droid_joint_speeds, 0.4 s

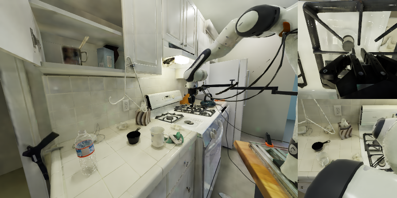R joints -24 18 -22 -113 8 130 -35, 426 -425 162, -1 1 -100, 24 97 1, 18. Camera 375 531 376, 45 -88 -15, -89 -45 -3

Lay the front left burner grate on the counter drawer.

[-0.01, 0.00, 0.00, 0.00, 0.01, 0.00, -0.01, 0.32]
